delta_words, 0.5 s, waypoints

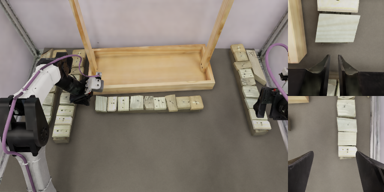R 425 678 357, 0 64 76, 100 0 -1, 80. L -239 809 451, 54 84 1, 5 -1 -100, 16. Camera 875, -1 86 51, 100 1 0

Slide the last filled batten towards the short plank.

R right 0 close 1 L left 8 down 24 near 1 ccw 1 tipleft 2 open 1
